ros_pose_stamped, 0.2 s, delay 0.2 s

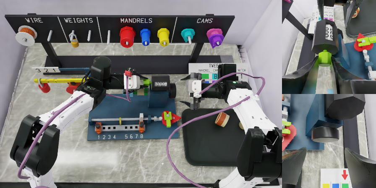R 402 -196 150, 24 87 -44, 88 1 48, 85. L 409 -42 205, 9 -98 -16, -92 -1 -40, 26. Camera -24 5 951, 46 -3 -89, -2 -100 3
right_pose: {position: {x: 0.4019, y: -0.1963, z: 0.1503}, orientation: {x: -0.503, y: -0.683, z: -0.494, w: 0.191}}
right_gripper: {position: 0.0855}
left_pose: {position: {x: 0.4093, y: -0.0417, z: 0.2047}, orientation: {x: 0.443, y: -0.620, z: 0.557, w: 0.329}}
left_gripper: {position: 0.0261}

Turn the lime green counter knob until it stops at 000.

right_pose: {position: {x: 0.4021, y: -0.1963, z: 0.1503}, orientation: {x: -0.502, y: -0.683, z: -0.495, w: 0.191}}
right_gripper: {position: 0.0857}
left_pose: {position: {x: 0.4055, y: -0.0402, z: 0.2068}, orientation: {x: 0.302, y: -0.681, z: 0.649, w: 0.157}}
left_gripper: {position: 0.0000}
